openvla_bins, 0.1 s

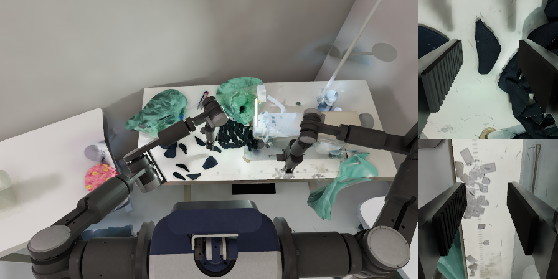R 320 109 1200, 2 34 94, -1 -94 34, 35. L 21 22 1300, 6 46 89, 33 -85 41, 48. Camera 1221, -2 -44 -90

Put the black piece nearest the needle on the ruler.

128 128 128 128 128 128 125 128 128 128 128 126 128 165
